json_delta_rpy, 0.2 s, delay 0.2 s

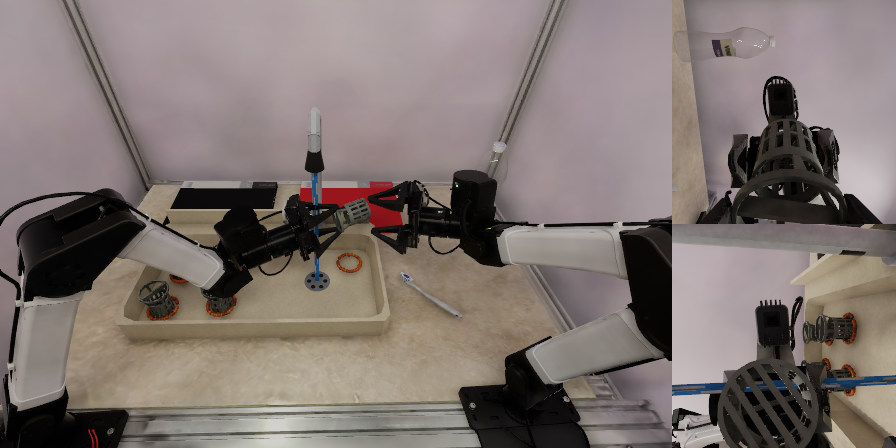R 300 -163 215, 38 91 -15, 3 -18 -98, 85. L 299 -79 207, 31 -94 17, -6 16 98, 58. Camera -199 -35 638, 75 -7 -66, -7 -100 2

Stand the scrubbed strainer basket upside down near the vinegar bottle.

{"right": {"position": {"x": 2.3, "y": 6.8, "z": -1.2}, "rotation": {"roll": 0.0, "pitch": -0.1, "yaw": 0.1}}, "left": {"grip": 0.19}}
